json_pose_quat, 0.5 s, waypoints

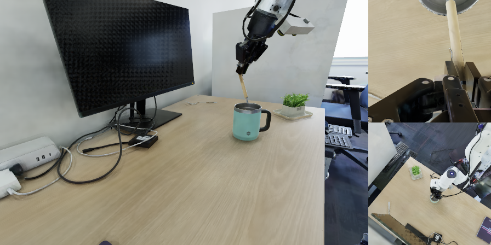R 606 65 233, 43 5 -90, -10 99 0, 14. Camera 186 539 302, 80 -46 -38, -52 -85 -5
{"arm": {"position": [0.606, 0.065, 0.233], "rotation": [0.219, -0.051, 0.974, 0.012], "gripper": 0.014}}

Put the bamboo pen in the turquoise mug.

{"arm": {"position": [0.595, 0.066, 0.160], "rotation": [0.218, -0.052, 0.975, 0.014], "gripper": 0.000}}
